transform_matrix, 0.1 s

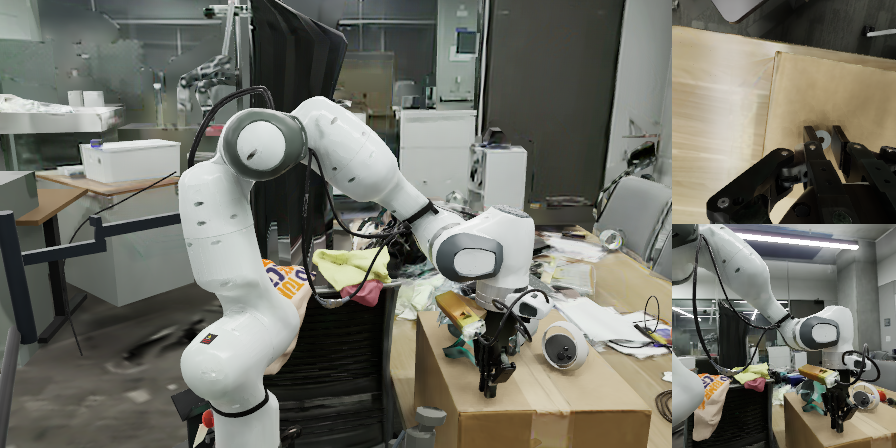R 391 -220 277, -3 3 -100, 51 86 1, 13. Camera -526 -789 878, 66 71 -26, 73 -68 0
matrix: -0.859 0.512 -0.026 0.391 0.511 0.859 0.027 -0.220 0.037 0.010 -0.999 0.277; gripper: 0.013

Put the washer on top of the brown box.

matrix: -0.859 0.512 -0.002 0.400 0.512 0.859 -0.001 -0.223 0.001 -0.002 -1.000 0.281
